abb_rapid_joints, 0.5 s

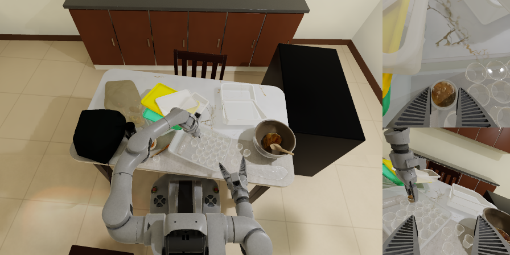R joints -156 -5 8 -168 -12 -25 8, 371 -247 212, 94 4 -33, 15 -94 32, 119. L joints 3 6 92 -53 -115 58 32, 630 -62 52, 30 -17 -94, -50 -87 0, 54. Camera -97 4 1322, 52 -3 -85, -1 -100 3
T_ROB_R: MoveAbsJ [-156.0,-5.2,8.0,-168.2,-11.9,-25.3,7.5], vmax, fine, tool0;
T_ROB_R: g_MoveTo 119.3;
T_ROB_L: MoveAbsJ [3.4,6.3,91.9,-52.6,-114.7,57.7,32.0], vmax, fine, tool0;
T_ROB_L: g_MoveTo 53.6;

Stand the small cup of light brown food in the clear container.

T_ROB_R: g_MoveTo 119.2;
T_ROB_L: MoveAbsJ [4.4,5.8,92.8,-51.6,-113.0,56.6,30.3], vmax, fine, tool0;
T_ROB_L: g_MoveTo 52.2;
